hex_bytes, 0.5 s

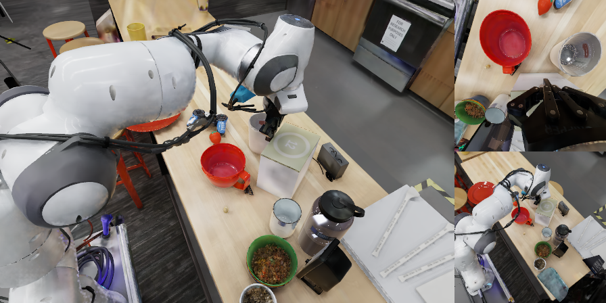R 124 553 545, -4 100 3, 54 0 84, 0. Camera 697, 0 75 66, 100 0 0

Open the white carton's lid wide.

7DC8017C5800800800FF6
